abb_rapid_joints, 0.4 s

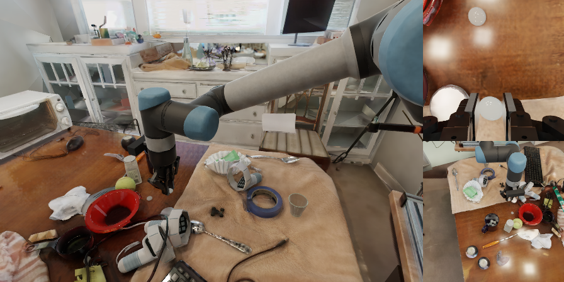R joints -176 -46 73 -117 -90 -5, 736 187 65, 1 0 -100, 15 -99 0, 19. Camera 370 510 511, 46 -72 -52, -85 -53 -1
MoveAbsJ [-175.9,-46.1,72.7,-117.0,-90.1,-4.5], vmax, fine, tool0;
g_MoveTo 18.8;

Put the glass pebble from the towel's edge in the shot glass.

MoveAbsJ [-180.6,-57.6,87.0,-119.8,-90.0,-9.2], vmax, fine, tool0;
g_MoveTo 0.0;
